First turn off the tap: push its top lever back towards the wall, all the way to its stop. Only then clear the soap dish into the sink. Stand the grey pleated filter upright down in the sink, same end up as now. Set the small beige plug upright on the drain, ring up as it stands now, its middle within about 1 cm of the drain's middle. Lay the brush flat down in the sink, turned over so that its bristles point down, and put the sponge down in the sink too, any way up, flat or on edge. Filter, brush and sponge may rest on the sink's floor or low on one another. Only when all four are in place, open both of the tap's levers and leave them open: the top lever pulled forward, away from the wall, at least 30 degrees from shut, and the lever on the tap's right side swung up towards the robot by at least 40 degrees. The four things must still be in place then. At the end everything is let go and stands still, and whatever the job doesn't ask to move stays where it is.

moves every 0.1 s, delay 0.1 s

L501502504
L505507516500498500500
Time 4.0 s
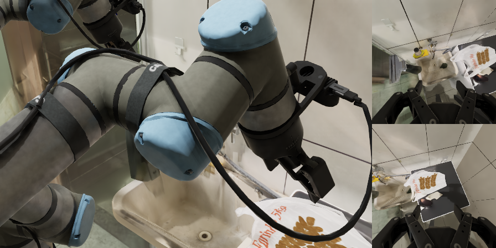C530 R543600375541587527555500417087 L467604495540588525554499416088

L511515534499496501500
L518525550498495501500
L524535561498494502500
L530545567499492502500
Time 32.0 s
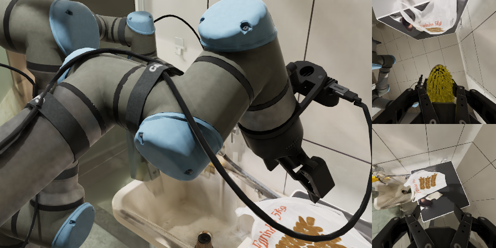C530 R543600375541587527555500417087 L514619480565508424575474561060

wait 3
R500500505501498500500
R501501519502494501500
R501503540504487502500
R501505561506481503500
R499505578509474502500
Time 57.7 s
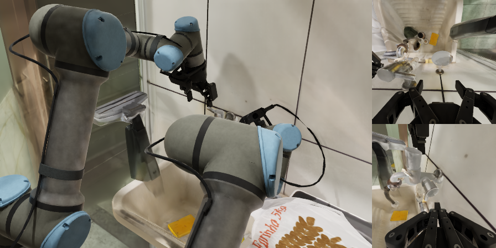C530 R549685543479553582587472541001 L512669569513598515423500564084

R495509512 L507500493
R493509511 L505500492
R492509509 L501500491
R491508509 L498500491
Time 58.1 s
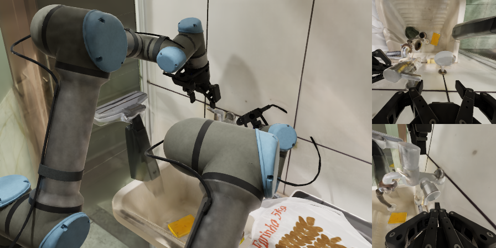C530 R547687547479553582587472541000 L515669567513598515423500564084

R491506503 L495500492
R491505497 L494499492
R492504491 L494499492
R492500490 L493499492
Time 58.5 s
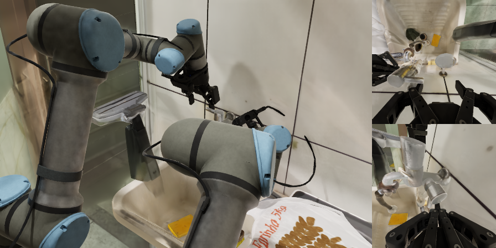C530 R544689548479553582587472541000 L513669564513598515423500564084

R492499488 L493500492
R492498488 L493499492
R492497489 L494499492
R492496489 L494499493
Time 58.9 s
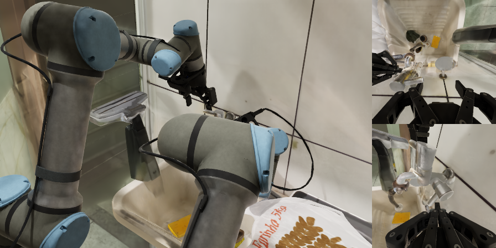C530 R541689544479553582587472541000 L511669561513598515423500563084

R492495490 L493500492
R492493490 L493500492
R492492491 L494499492
R492492491 L494499493
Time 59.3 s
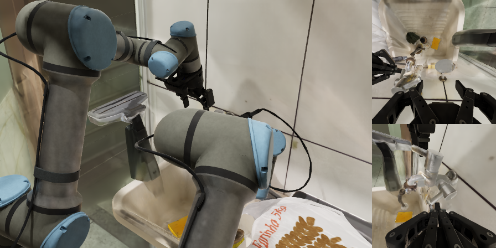C530 R539687540479553582587472541000 L509669558513598515423500563084

R499480478 L495477498
R506467465 L495455503
R511457461 L485440509
R510459467 L473443510
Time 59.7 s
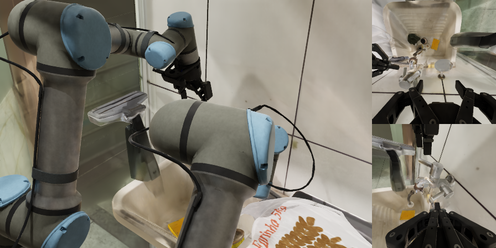C530 R539678531479553582587472541000 L506659558512598515423500564084

R506475482 L478464507
R502490492 L491484503
R500501500
hold
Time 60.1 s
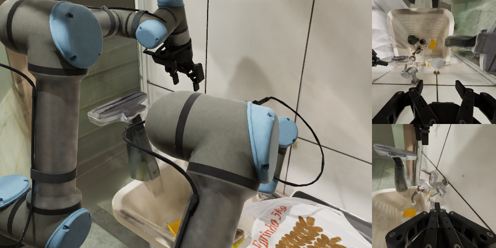C530 R541670525479553582587472541000 L500648560513598515423500563084

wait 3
R503493490500500500540
R505484479500500500540
R507477471500500500540
R507475471500500500540
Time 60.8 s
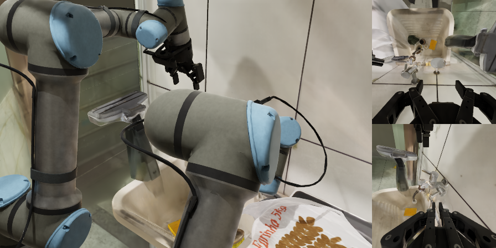C530 R542666520478553582587473541019 L500647560513598515423500563084

R505484482500500500533
R502492492500500500520
R500500500500500500508
hold
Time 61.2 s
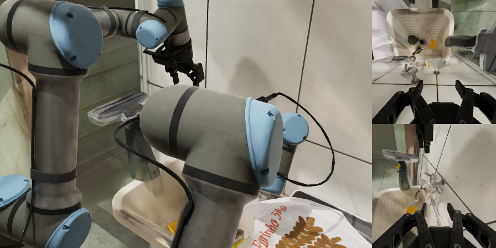C530 R543661514478553582587473541058 L500647560513598515423500564084

hold
hold
hold
hold
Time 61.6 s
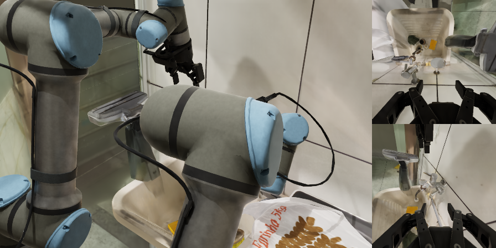C530 R543661514478553582587473541059 L500647560513598515423500564084

hold
hold
hold
hold
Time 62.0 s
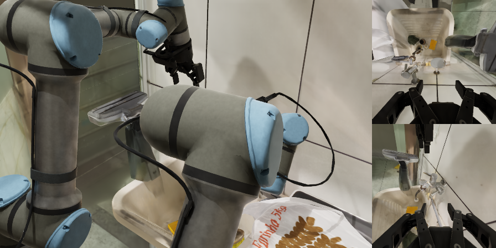C530 R543661514478553582587473541059 L500647560513598515423500564084

hold
hold
hold
hold
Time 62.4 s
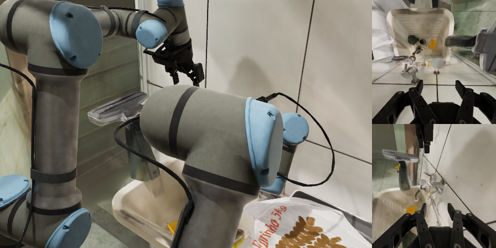C530 R543661514479553582587473541059 L500647560513598515423500564084

done
